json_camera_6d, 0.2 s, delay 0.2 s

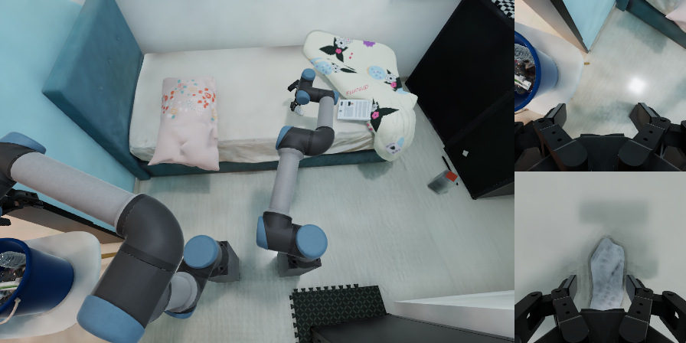R 260 -433 1562, -9 36 93, 71 -63 32, 60. L -706 127 709, -6 36 93, 82 -52 25, 85. Camera 1231, -1 -46 -89
{"right": {"position": [0.260, -0.433, 1.562], "rotation": [-0.700, -0.685, 0.202, 0.709, -0.630, 0.316], "gripper": 0.060}, "left": {"position": [-0.706, 0.127, 0.709], "rotation": [-0.571, -0.778, 0.261, 0.819, -0.516, 0.251], "gripper": 0.085}}

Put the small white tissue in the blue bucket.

{"right": {"position": [0.267, -0.433, 1.566], "rotation": [-0.699, -0.686, 0.203, 0.710, -0.631, 0.313], "gripper": 0.060}, "left": {"position": [-0.706, 0.127, 0.709], "rotation": [-0.572, -0.777, 0.261, 0.818, -0.517, 0.251], "gripper": 0.085}}
